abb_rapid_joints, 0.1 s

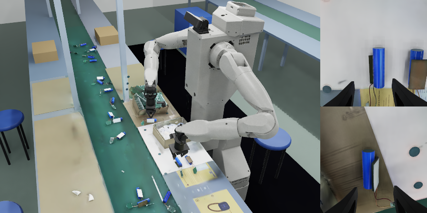R joints -49 -54 87 120 37 0 76, 365 -133 68, 0 1 -100, 34 94 1, 46. L joints 11 76 -47 -119 -2 33 55, 352 316 68, 0 -17 -99, -100 0 0, 47. Camera 895 1496 1310, -28 -77 -56, -94 34 0
T_ROB_R: MoveAbsJ [-49.5,-53.8,87.0,119.6,36.9,0.5,75.9], vmax, fine, tool0;
T_ROB_R: g_MoveTo 46.2;
T_ROB_L: MoveAbsJ [11.0,76.3,-46.6,-119.1,-2.4,33.3,54.8], vmax, fine, tool0;
T_ROB_L: g_MoveTo 47.1;

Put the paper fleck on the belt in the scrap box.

T_ROB_R: MoveAbsJ [-48.9,-53.9,86.0,118.9,35.2,-2.8,74.8], vmax, fine, tool0;
T_ROB_R: g_MoveTo 46.9;
T_ROB_L: MoveAbsJ [12.2,74.5,-46.5,-117.6,-3.1,34.2,56.4], vmax, fine, tool0;
T_ROB_L: g_MoveTo 47.2;
